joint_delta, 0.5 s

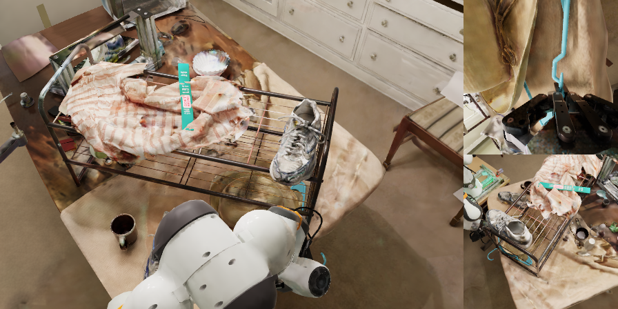R joints -56 19 29 -145 60 146 138, 423 -95 28, 29 55 -78, -58 -55 -60, 7. Camera -111 -265 1245, 57 26 -78, 42 -91 0

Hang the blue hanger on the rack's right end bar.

R520460505473488526534493
